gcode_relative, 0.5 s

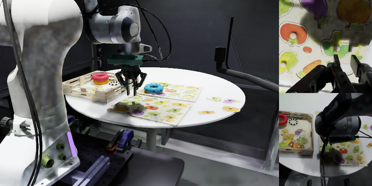R 479 -6 51, 1 -1 -100, -14 99 -1, 27. Camera -346 -408 371, 86 38 -33, 40 -92 0

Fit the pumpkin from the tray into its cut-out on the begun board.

G91 G1 X2.6 Y59.5 Z7.4 A-1.3 B-2.0 C-1.1 S26.0
